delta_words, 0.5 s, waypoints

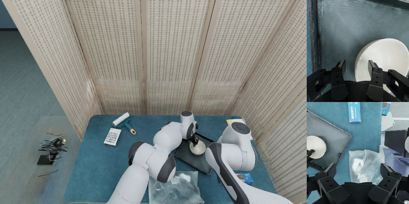R 341 847 368, -2 100 1, -5 1 -100, 85. L 299 1111 625, 23 96 -13, 85 -27 -46, 44. Camera 1161, 1 72 69, 100 -1 0

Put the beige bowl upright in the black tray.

R right 0 L left 29 up 91 near 4 tipaway 0 open 32
